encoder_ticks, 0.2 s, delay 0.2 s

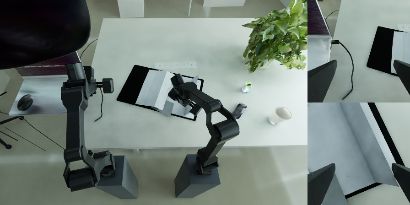R joints 19 93 61 -43 18 59, 330 -171 67, 33 -21 -92, -67 -74 -7, 85. L joints 11 63 69 -46 8 7, 319 267 276, 77 1 -64, 1 -100 -1, 86. Camera -191 2 876, 55 0 -83, -1 -100 -1
2262,3109,2739,1559,2249,2722,85,2174,2764,2837,1519,2139,2129,86

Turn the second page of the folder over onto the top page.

2251,3063,2675,1632,2216,2657,86,2174,2764,2837,1519,2139,2129,86
